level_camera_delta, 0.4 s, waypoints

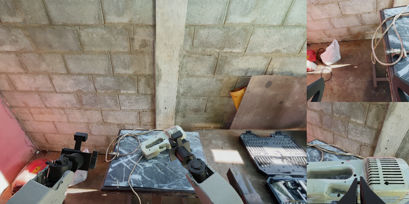R 81 586 498, -39 22 89, 90 -13 42, 4. L -303 568 407, -8 64 76, 99 17 -4, 89. Base. Camera 708, 0 58 82, 100 1 0

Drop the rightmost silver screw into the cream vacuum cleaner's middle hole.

R488505497499501506498 L500500500
